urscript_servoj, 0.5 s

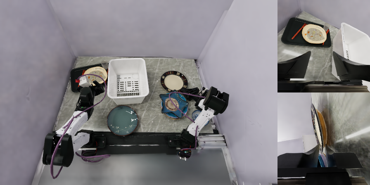R joints -33 116 36 47 -54 58, 383 -373 36, 86 41 -31, -25 -20 -95, 23. L joints -6 59 23 21 -12 -23, 343 292 161, 96 10 -25, 19 -93 33, 86. Camera -174 17 959, 51 -3 -86, -1 -100 3
servoj([-0.5790, 2.0290, 0.6291, 0.8235, -0.9371, 1.0154]) # right
rq_move(187) # right
servoj([-0.1031, 1.0241, 0.3968, 0.3713, -0.2171, -0.3988]) # left
rq_move(0) # left

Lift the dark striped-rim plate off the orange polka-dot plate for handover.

servoj([-0.5705, 2.0636, 0.6415, 0.8656, -0.9135, 1.0507]) # right
rq_move(227) # right
